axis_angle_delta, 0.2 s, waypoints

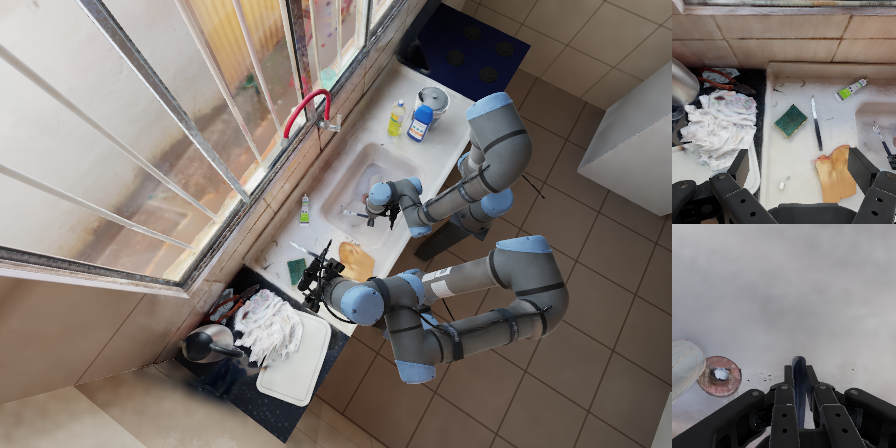R 373 -45 66, 1 -1 -100, -35 94 -1, 13. L 377 347 526, 48 0 -88, 3 -100 2, 88. Camera 268 392 1474, 15 -22 -96, -84 -55 0

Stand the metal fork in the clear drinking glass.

right position: 0.2 -0.3 0.8; rotation: 0.84 -0.54 -0.03 0.2; gripper: 0.0
